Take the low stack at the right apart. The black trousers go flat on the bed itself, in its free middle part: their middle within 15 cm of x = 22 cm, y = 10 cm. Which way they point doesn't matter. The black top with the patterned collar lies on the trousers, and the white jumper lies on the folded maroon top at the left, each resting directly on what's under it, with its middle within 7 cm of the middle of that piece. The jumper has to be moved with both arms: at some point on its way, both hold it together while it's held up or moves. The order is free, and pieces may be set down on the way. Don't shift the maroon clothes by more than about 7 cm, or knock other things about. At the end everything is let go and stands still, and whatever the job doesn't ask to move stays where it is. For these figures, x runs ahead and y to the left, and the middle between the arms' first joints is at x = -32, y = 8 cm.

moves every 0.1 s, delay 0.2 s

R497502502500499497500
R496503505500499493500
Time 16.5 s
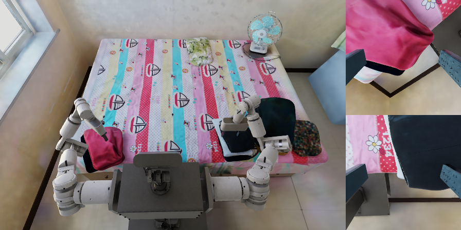C555 R588778401503600500600497499095e621738363 L376769396503600494576494436094e341733363

R490507511500498486500
R485511515500497480500e469483524
R479513518501496476500e456481527
R478513522502495473500
R478511520502495475500
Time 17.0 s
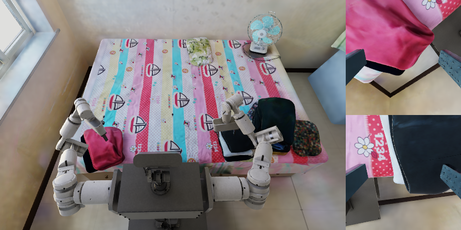C555 R583783405527596500596473503095e609735370 L375769396503600494576494436094e341733363

R480511517502496477500
R486507513501497485500
R490503508501498491500e475491505
R496501504501499495500e490491503
R499499502
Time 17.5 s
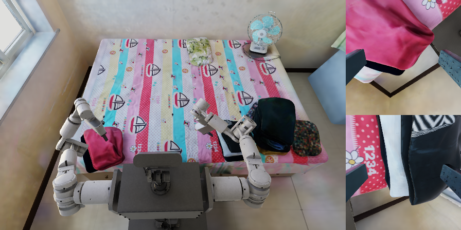C555 R573789413561579505579439508095e583732377 L375769396503600494576494436094e341733363

hold
hold
hold
R503500500
R504501499500500501500
R508503497500500503478
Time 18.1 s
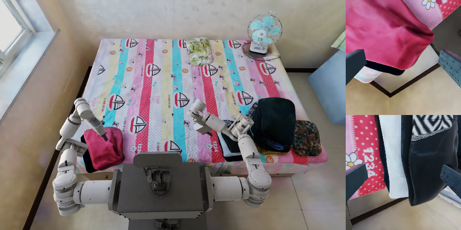C555 R573789413563577506577436508095e581730377 L375769396503600494576494436094e341733363

R512504496500500504478
R516504495500499504465
R517505494500499504474e529496497
R517504495500500503472e527493497
R516503497500500503483
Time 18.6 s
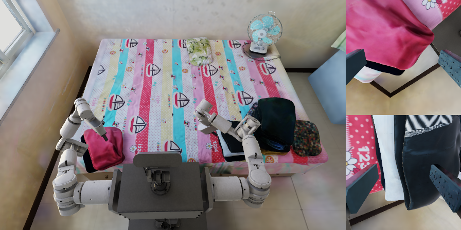C555 R577790413560580507580440509066e589731377 L375769396503600494576494436094e341733363

R513501499500500502492
R511500499
R507500500
R504500501
R502500501500500500460e503493501
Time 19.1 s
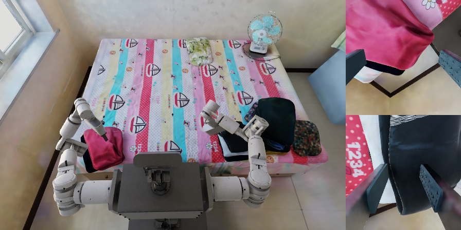C555 R585792411556583506582444509040e599730375 L375769396503600494576494436094e341733363

R501500500500500500461e502493502
R500499500500500500472
R500499500500500500483
R500500500500500500489
R500500500500500500490
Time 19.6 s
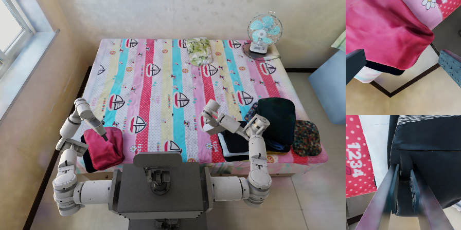C555 R585791411555583507582444510012e600728376 L375769396503600494576494436094e341733363

R500500500500500500490
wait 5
R500499500
R500498500
R499493500
R498488500
R494482501500499500491
R489478501e494480507
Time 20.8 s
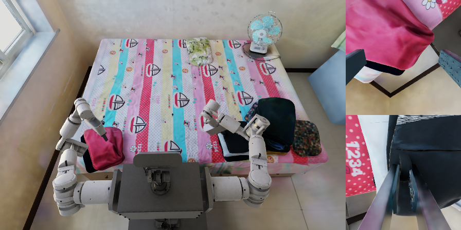C555 R585790410556583506582444510010e599727376 L375769396503600494576494436094e341733363

R477479507500493500491e486478509
R468482512500488501491
R457490518500483501491
R448496523500479501491
R446501526500476502491
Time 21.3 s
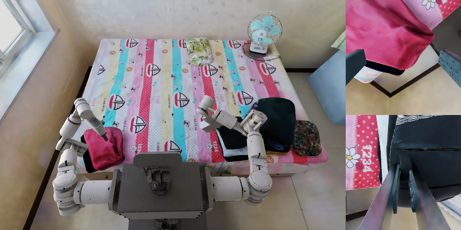C555 R574781414554583513581445521010e593719379 L375769396503600494576494436094e341733363

R448504528500474502491
R456509533500472501491
R464513536500470501491
R473518538500468501491
R480521540499466501491
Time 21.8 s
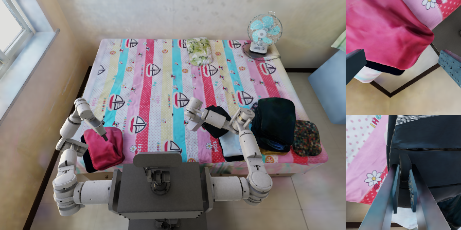C555 R547783429539585535562448558010e581717381 L375769396503600494576494436094e341733363

R483523542499466501491
R483523542500466501491
R484524540499467501491
R485525539499469501491
R489529531499477501491
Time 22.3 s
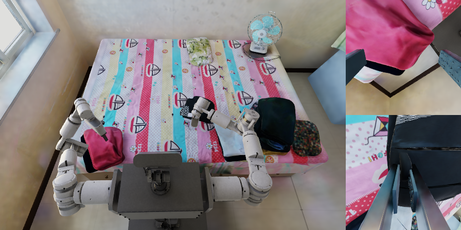C555 R535794452508586551513449585010e587720380 L375769396503600494576494436094e341733363

R490533523500483501491
R494536515500490500491
R498537508
R497530505
R497524502
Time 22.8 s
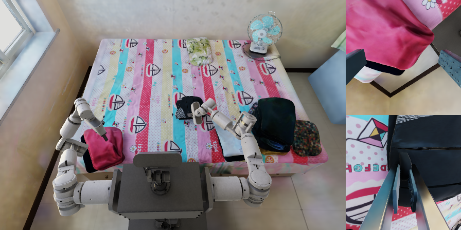C555 R531812466492586550484450585010e586728378 L375769396503600494576494436094e341733363

R499516500500499501504
R499509500
R499504501500500500529
R500501500500500500529
R500500500500500500519
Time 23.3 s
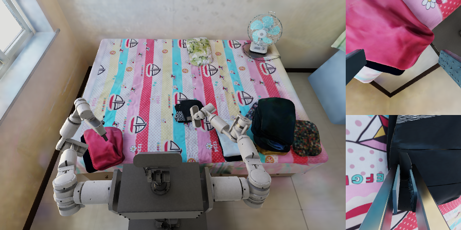C555 R530822466491587549483450585014e581733376 L375769396503600494576494436094e341733363

R500500500500500500506
hold
hold
hold
hold
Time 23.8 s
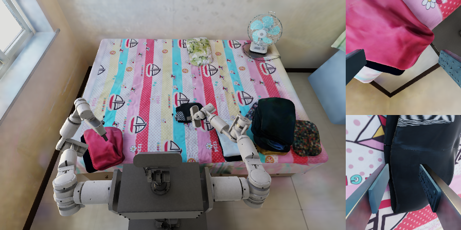C555 R530822466491586549483450585038e581733376 L375769396503600494576494436094e341733363

hold
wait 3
R501494497
R501488494
R503476489500501500530
R506465483500501500530
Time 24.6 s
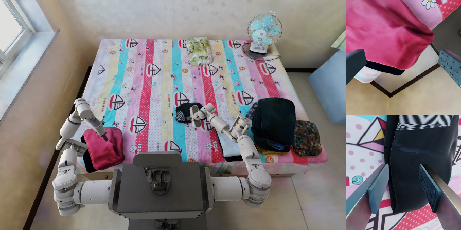C555 R529820465490586549483450585038e583732377 L375769396503600494576494436094e341733363

R513461477501508499540
R518463472501515499533
R523472468503525499519
R528482466504535499506
R532487464504541498500
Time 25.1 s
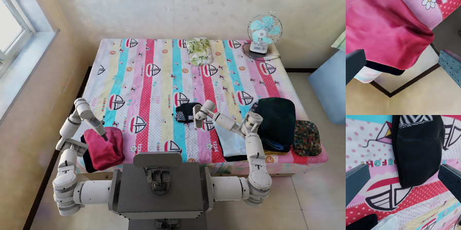C555 R535802454499586552500448586091e593725378 L375769396503600494576494436094e341733363

R533493461503545498500
R533494459503546497500
R533494459503546496500e470514499
R531498463502543496500e475514497
R529502466501540497500
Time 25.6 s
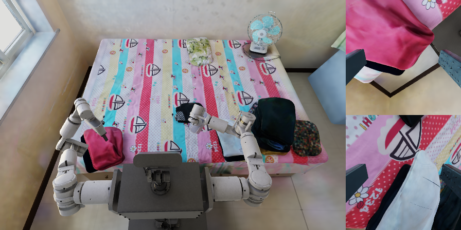C555 R555796433543581540560442554094e585725379 L375769396503600494576494436094e341733363

R524505477500529498500
R519508484500521499500
R512508492500512499500
R507507497499505499500
R503504499
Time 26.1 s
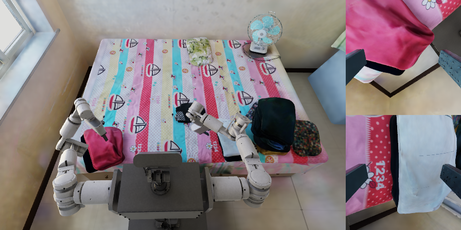C555 R569798420561579511578438512094e577730378 L375769396503600494576494436094e341733363

hold
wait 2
R501501499
R503502498
R507504496501499500479
R510507495501499500479
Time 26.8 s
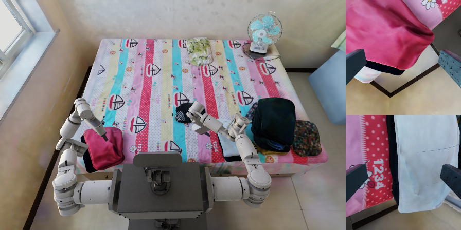C555 R570800419562578508578438510094e577731377 L375769396503600494576494436094e341733363

R513509493500500499467
R514509492500500499476
R514508493500499499474
R514506495499500499483
R512504497500500500492
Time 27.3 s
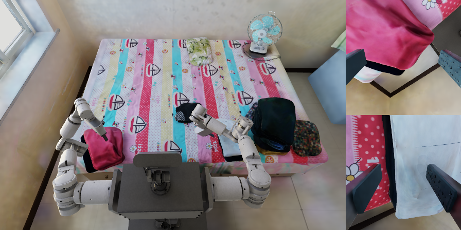C555 R575803417562578510577437511053e583734376 L375769396503600494576494436094e341733363

R509502499
R506500500
R504500501
R502500500500500500460
R501500500500500500460
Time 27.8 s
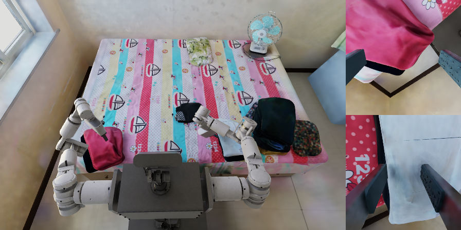C555 R580805416562578510577437511042e588735375 L375769396503600494576494436094e341733363

R501500500500500500469
R500500500500500500481
R500500500500501500485
R501500500500501500486
R501500500500500500487
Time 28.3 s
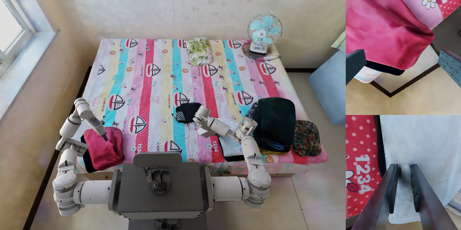C555 R580805416562578510577437511015e589735375 L375769396503600494576494436094e341733363

R500500500500500500487
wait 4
R500499500
R500498499
R500493499 Le486487498
R499488500 Le482483497
R496479500
R494471500
